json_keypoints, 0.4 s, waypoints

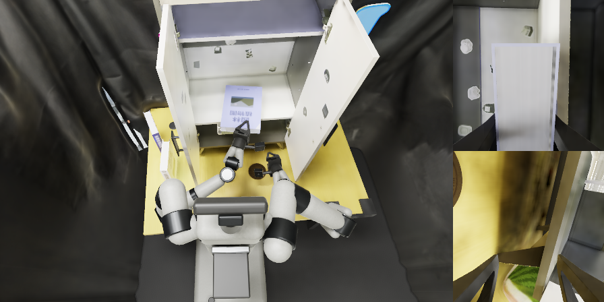R 423 -225 126, 88 16 -46, 43 19 88, 56. L 467 -88 374, 93 -36 -1, -1 -1 -100, 34. Camera -176 11 1321, 48 -1 -88, -3 -100 -1
{"right": {"points": [317.3, -243.7, 180.4, 406.4, -232.3, 92.3, 438.6, -218.0, 159.3]}, "left": {"points": [355.5, -45.0, 374.4, 467.2, -88.4, 346.7, 467.7, -87.8, 400.9]}}

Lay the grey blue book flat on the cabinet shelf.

{"right": {"points": [317.2, -243.9, 180.3, 406.1, -232.6, 91.9, 438.6, -218.2, 159.3]}, "left": {"points": [376.1, -53.2, 375.3, 492.8, -81.7, 366.0, 492.6, -81.7, 386.0]}}
